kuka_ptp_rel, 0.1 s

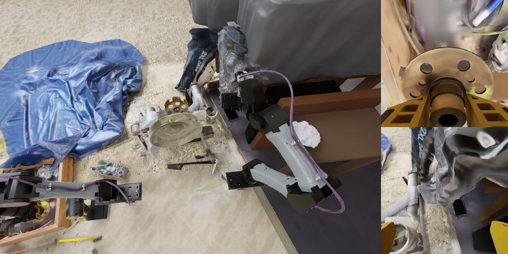R joints 23 53 66 -48 19 13, 272 -254 507, 84 0 -55, 0 -100 1, 93. L joints 94 131 86 -48 1 -4, -29 711 151, 1 -3 -100, 99 14 1, 31. Camera -173 -31 1107, 47 -3 -88, -11 -99 -2

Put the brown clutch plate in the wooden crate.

L: PTP_REL {A1 -0.05, A2 1.49, A3 -0.24, A4 1.81, A5 0.00, A6 -0.04}
L: GRIP(0.0)
